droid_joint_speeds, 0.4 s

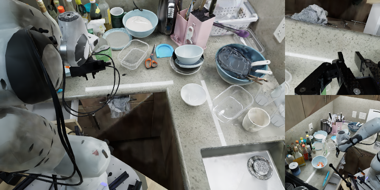R joints 22 -12 11 -153 6 146 -18, 354 236 127, 3 4 -100, -74 67 0, 28. Camera -38 -272 880, 47 27 -84, 49 -87 0

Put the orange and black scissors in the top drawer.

[-0.14, 0.19, -0.16, 0.20, 0.00, 0.01, -0.32, 0.69]
